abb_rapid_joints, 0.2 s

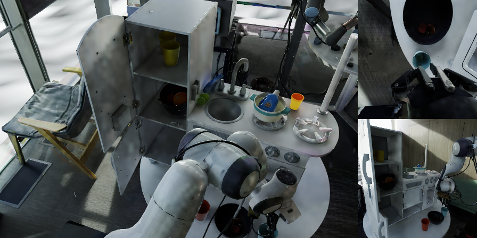R joints -19 40 -12 -119 22 162 37, 482 -315 -315, 2 -1 -100, 100 7 2, 33. Camera -215 -183 853, 68 26 -69, 36 -93 0
MoveAbsJ [-18.6,40.1,-12.4,-119.2,21.6,161.5,36.6], vmax, fine, tool0;
g_MoveTo 32.9;

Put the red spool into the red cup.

MoveAbsJ [-18.5,37.5,-10.2,-123.4,17.0,162.2,26.9], vmax, fine, tool0;
g_MoveTo 33.1;
